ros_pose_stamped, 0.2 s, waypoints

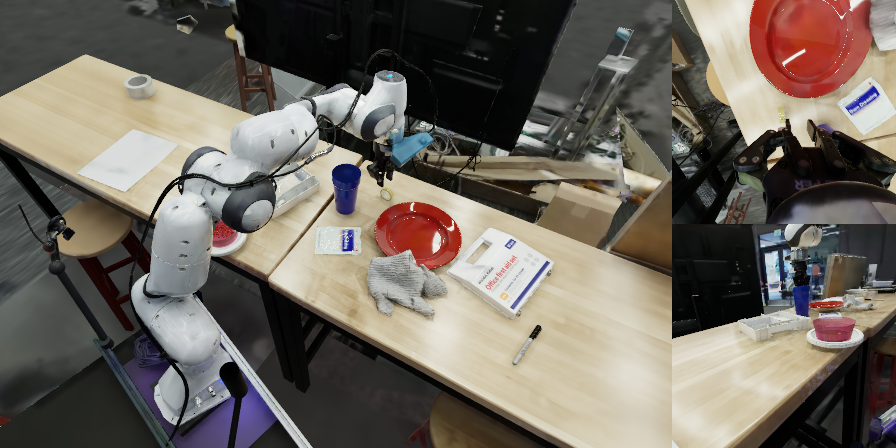R 693 4 115, 4 -4 -100, -100 0 -4, 35. Camera -23 -547 959, 44 47 -76, 73 -68 0
pose: {position: {x: 0.6933, y: 0.0038, z: 0.1149}, orientation: {x: 0.705, y: -0.709, z: 0.030, w: 0.000}}
gripper: {position: 0.0349}

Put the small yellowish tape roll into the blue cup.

pose: {position: {x: 0.7165, y: 0.0079, z: 0.1059}, orientation: {x: 0.724, y: -0.690, z: 0.011, w: 0.000}}
gripper: {position: 0.0356}
